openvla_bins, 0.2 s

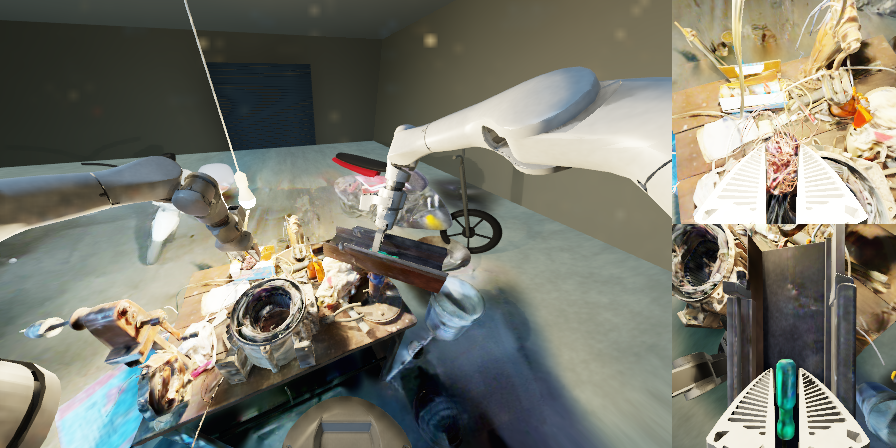R 146 102 692, -15 89 42, 43 -33 84, 34. L -314 131 697, 0 60 80, 100 -4 3, 45. Base. Camera 760, -1 -83 -56

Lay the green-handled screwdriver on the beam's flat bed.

129 119 121 126 127 128 74 103 135 138 126 113 118 0 128 128 128
